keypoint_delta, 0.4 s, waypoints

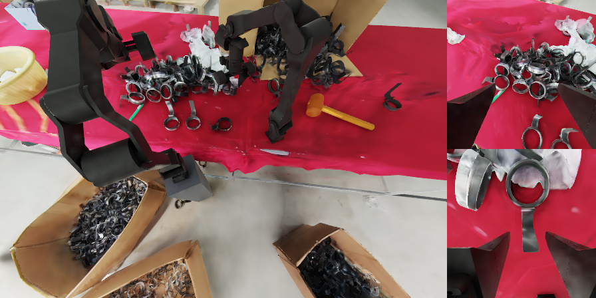R 53 470 546, 2 100 -2, 91 -1 40, 49. L -320 277 452, -28 66 70, 93 0 38, 86. Camera 546, 0 92 40, 100 0 0

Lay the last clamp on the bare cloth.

R500523500545500520455501480 L500500500500499500500499500
